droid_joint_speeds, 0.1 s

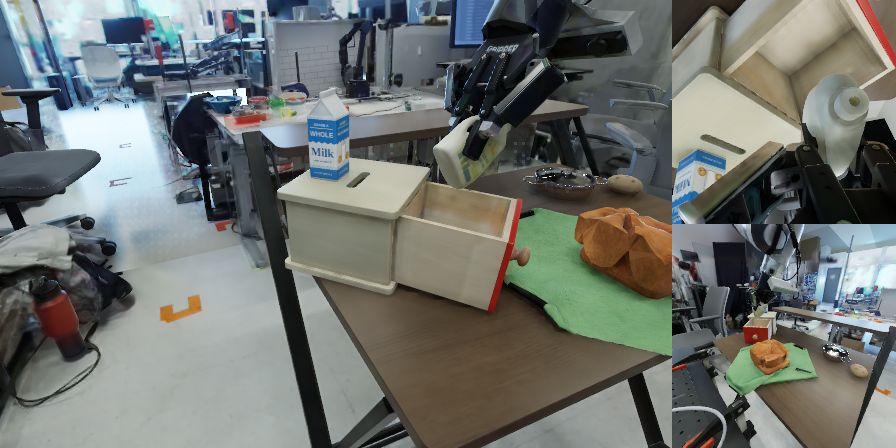R joints -33 39 45 -110 6 135 -91, 595 186 166, -12 50 -86, -99 -7 10, 26. Camera 261 454 284, 84 -30 -46, -35 -94 -2

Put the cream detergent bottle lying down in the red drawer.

[0.01, 0.02, -0.01, -0.04, 0.00, 0.09, -0.03, 1.00]
